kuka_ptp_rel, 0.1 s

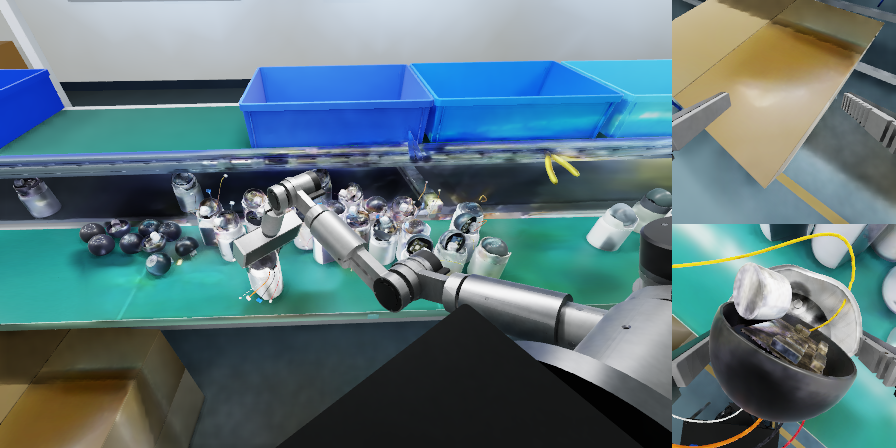R joints 153 -98 -86 -36 -5 75 -3, 729 -213 114, 41 5 -91, 12 -99 0, 83. L joints -79 -90 101 -88 20 32 -21, 591 400 -43, 74 2 -67, -1 -100 -4, 92. Torso joints 655. Base. Head -35 41. Camera 130 -32 760, 62 -44 -65, -58 -81 0

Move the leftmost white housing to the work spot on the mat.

R: PTP_REL {A1 -0.09, A2 0.03, A3 -0.01, A4 0.22, A5 0.01, A6 -0.30, A7 0.00}
R: GRIP(41.1)
